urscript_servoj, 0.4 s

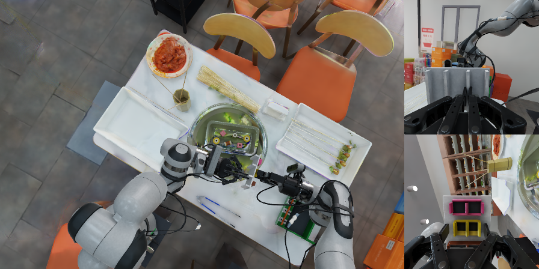R joints -19 22 15 -125 76 83 -50, 468 -31 281, -18 98 5, -12 3 -99, 76. L joints -44 0 40 -150 -102 101 144, 437 -4 284, 19 -98 -5, -97 -19 12, 7. Camera 352 144 1475, 12 8 -99, 52 -85 0
servoj([-0.3253, 0.3873, 0.2630, -2.1842, 1.3228, 1.4542, -0.8659]) # right
rq_move(38) # right
servoj([-0.7731, -0.0067, 0.6923, -2.6229, -1.7761, 1.7581, 2.5060]) # left
rq_move(235) # left

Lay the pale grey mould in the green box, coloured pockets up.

servoj([-0.3143, 0.3826, 0.2511, -2.1870, 1.3230, 1.4539, -0.8724]) # right
rq_move(39) # right
servoj([-0.7735, -0.0071, 0.6923, -2.6229, -1.7758, 1.7585, 2.5029]) # left
rq_move(244) # left
